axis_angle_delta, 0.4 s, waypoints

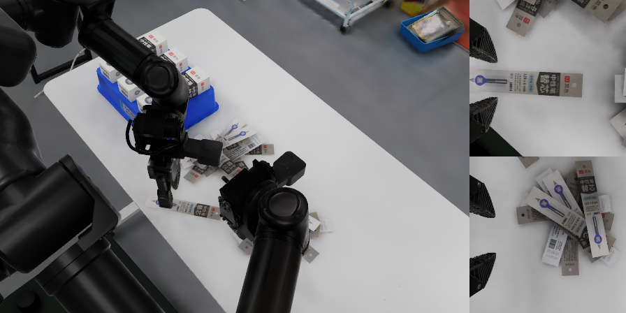R 319 -296 113, 11 0 -99, -1 -100 0, 46. L 302 -45 37, 0 -2 -100, -80 -60 1, 46. Camera -43 -610 1064, 42 43 -80, 72 -69 1

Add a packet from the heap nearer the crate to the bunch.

right position: 0.0 0.0 0.0; gripper: 4.6
left position: 11.2 3.8 5.0; rotation: -0.15 -0.27 0.95 26.4
